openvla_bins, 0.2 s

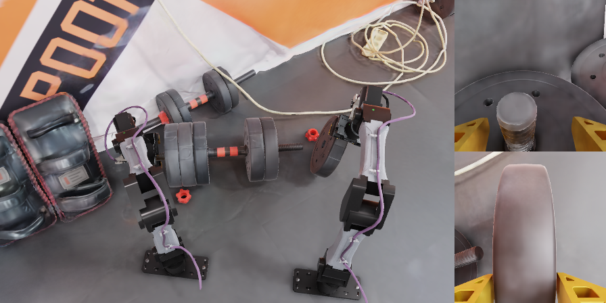R 360 -51 1287, -11 14 98, 94 34 5, 43. L -229 7 1357, 26 11 96, -10 -98 14, 62. Camera 1265, 0 -53 -84

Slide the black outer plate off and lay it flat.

146 137 128 138 113 150 0 126 127 124 128 129 128 171
